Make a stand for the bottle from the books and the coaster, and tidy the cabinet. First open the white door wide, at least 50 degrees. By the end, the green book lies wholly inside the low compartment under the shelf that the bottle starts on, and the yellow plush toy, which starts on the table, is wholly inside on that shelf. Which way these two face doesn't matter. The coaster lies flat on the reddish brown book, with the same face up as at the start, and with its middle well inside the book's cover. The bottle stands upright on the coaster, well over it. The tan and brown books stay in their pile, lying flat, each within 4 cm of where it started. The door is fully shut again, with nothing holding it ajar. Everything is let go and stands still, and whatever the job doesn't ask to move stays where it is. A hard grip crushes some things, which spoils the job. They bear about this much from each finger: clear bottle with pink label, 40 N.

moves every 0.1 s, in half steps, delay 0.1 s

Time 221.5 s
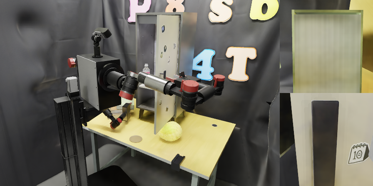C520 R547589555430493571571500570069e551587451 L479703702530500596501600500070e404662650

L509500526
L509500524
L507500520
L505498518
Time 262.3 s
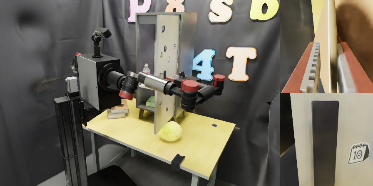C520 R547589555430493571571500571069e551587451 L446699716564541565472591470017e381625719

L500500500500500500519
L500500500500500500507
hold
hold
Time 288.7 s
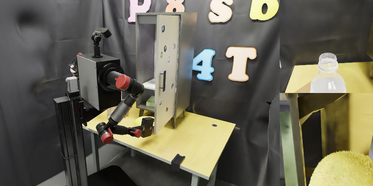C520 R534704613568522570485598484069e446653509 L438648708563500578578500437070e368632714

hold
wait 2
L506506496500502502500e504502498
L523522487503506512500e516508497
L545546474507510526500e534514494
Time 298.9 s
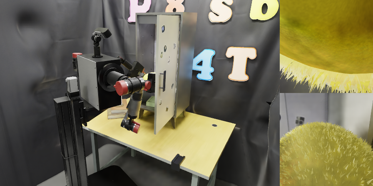C520 R543623636560522577488598482070e479657533 L510624658560566545457574449070e447597687

R492500504 L504496494496498496500
R492500504 L504498494494498496500
R494500506 L504498496494498496500
R494500506 L504496496496498496500
R492500504 L506496494496498496500
R492502504 L506498494494498496500
R492500504 L504498496494498496500
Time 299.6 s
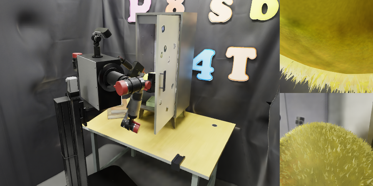C520 R543623636560522577488598482070e479657533 L510623658560566546457574449070e447597687

R492500504 L504496496496498494500
R492502504 L504496494496498494500
R492500504 L504498494494496496500
R492500504 L504498496494496496500
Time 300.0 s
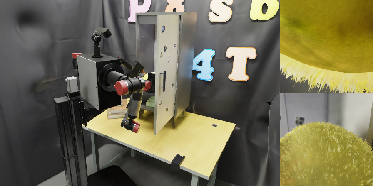C520 R543623636560522577488598482070e479657533 L510623658560566546457575449070e447597687

R494502504 L504498496494498496500
R492502504 L504496494494498496500
R492500504 L504496494496498496500
R492500504 L504498494496498496500
R492500504 L504498496494498496500
R494500504 L504496496494498496500
R494500504 L506496496496498494500
R492500506 L506498496496498494500
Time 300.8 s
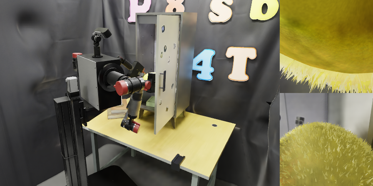C520 R543623636560522577488598482070e479657533 L510623658560566546457574449070e447597687

R492502504 L504498494494496496500
R492502504 L504498494494496496500
R492500504 L504496494494498496500
R492500504 L504496496494498496500
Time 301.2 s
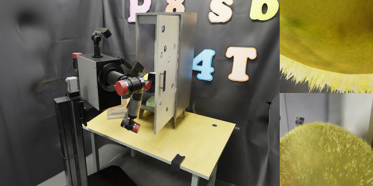C520 R543623636560522577488598482070e479657533 L510624658560566546457574449070e447597687

R492500504 L504498496496498496500
R492500504 L504498494496498496500
R494502504 L504496494494498496500
R494500504 L504496496494498496500
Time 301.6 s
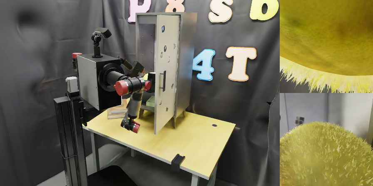C520 R542623636560522577488598481070e479657533 L510624658560566546457574449070e447597687

R492500504 L504496496496498494500
R492500504 L506498494496498494500
R492500504 L506498494494498496500
R492502504 L504496496494496496500
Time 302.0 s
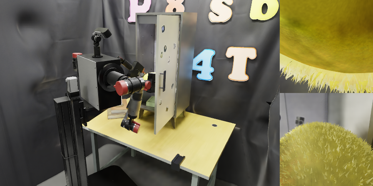C520 R543623636560522577488598481070e479657533 L510624658560566546457575449070e447597687

R494502504 L504496494496496496500
R492500506 L504498494496498496500
R492500506 L504498496494498496500
R492500504 L504498496494498496500
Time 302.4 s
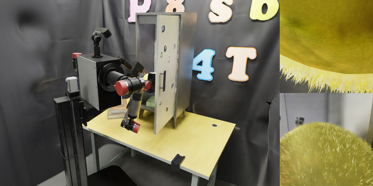C520 R543623636560522577488598482070e479657533 L510623658560566546457575449070e447597687

R492500504 L504496494494498496500
R492502504 L504496494496498496500
R492502504 L504498496496498496500
R494500504 L504498496494498494500
R494500504 L504496494494498494500
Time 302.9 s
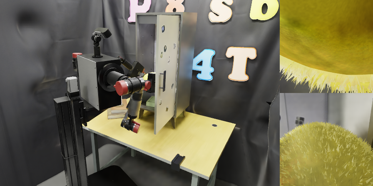C520 R542623636560522577488598482070e479657533 L510624658560566546457574449070e447597687

R492500504 L506496494496498496500
R492502504 L506498496496498496500
R492502504 L504498496494498496500
R492500504 L504496494494498496500
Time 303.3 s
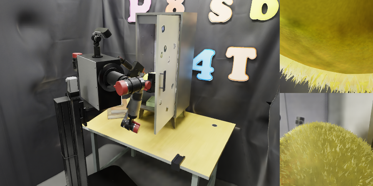C520 R543623636560522577488598482070e479657533 L510624658560566546457575449070e447597687

R494500504 L504496494496496496500
R494500504 L504498496496496496500
R492500504 L504498496494498496500
R492500504 L504496494494498496500
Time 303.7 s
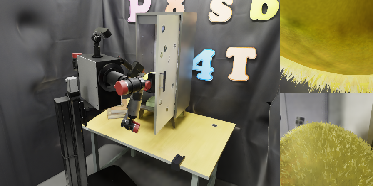C520 R543623636560522577488598482070e479657533 L510624658560566546457575449070e447597687

R492500504 L504496494496498496500
R492500504 L504498496496498496500
R492502504 L504498496494498496500
R492502506 L504498494494498496500
R494500504 L504498494496498494500
R494500504 L504496496496498494500
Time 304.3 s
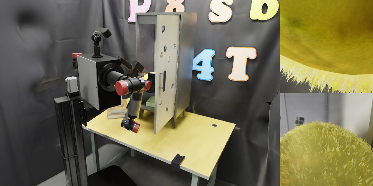C520 R543623636560522577488598481070e479657533 L510624658560566546457575449070e447597687

R492500504 L506496496494498496500
R492500504 L506498496494498496500
R501502514 L510498504496498496500
R507502522 L515498515496496496500
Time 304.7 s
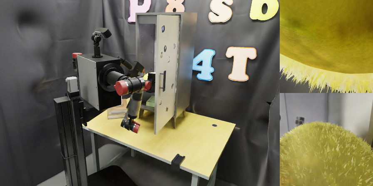C520 R543623637560522577488598482070e480657533 L510624659560566546457575449070e447597688

R511502525 L519498519494496496500
R511502525 L517500521494498496500
R511502525 L517500521496498496500
R509500522 L515498517496498496500
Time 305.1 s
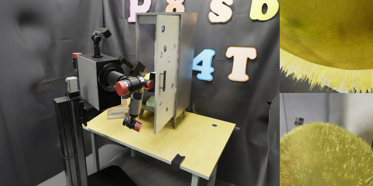C520 R546623641559522578487598482070e482656536 L513624663560566545458574448070e445597691

R509500522 L517498517
R511502525 L519498519
R511502527 L519498519
R511502527 L519500521
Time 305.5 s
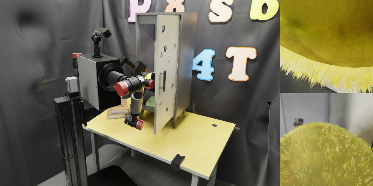C520 R549624646559522578487598482070e485655539 L516624668560566545458574448070e443597694

R511502525 L519500521
R507500520 L517498515
R507500522 L517498515
R511500525500496500500 L519498519
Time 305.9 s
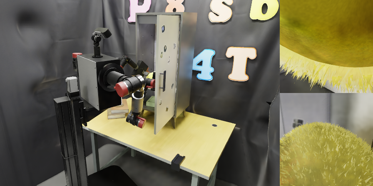C520 R552624650559522578487598482070e488653541 L519625672560566545458574448070e442596696

R511502527 L519498521
R511502527 L519498519496496496500
R511500527 L519500519
R509500520 L517498515
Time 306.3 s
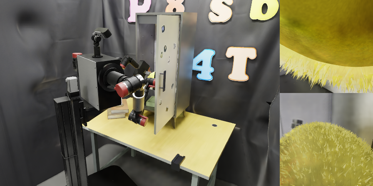C520 R556625655558522578488598482070e491651544 L522625677560566545459574447070e440596698

R507502520 L517498517
R509502524 L519498519
R511500527 L519498519
R511500527 L519498519
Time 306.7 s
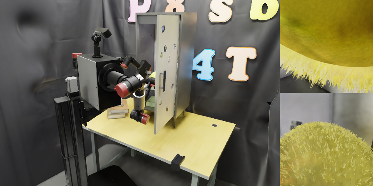C520 R559625660558522578488598482070e494649547 L526626682560566545459574447070e439596699

R511500527 L519498521
R509500522 L517498517
R509500522 L517498515
R509502524 L519498517
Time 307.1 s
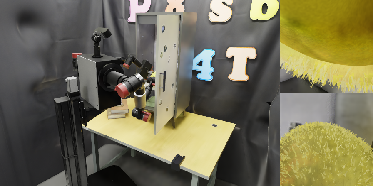C520 R562625664558522578488598482070e496647549 L529626686560566545459574447070e438596701

R511500525 L519498519
R511500525 L519500519
R511500527 L519500519
R507502522 L517498517
